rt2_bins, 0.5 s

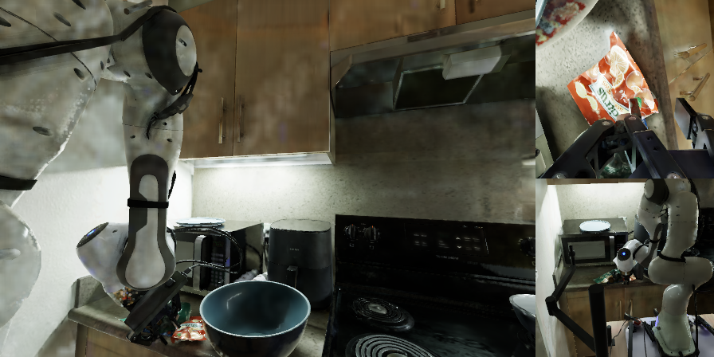R 424 156 45, 53 -13 -84, -82 19 -54, 39. Camera -44 -309 423, 92 37 7, 37 -93 2

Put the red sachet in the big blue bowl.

0 134 127 119 128 128 128 144
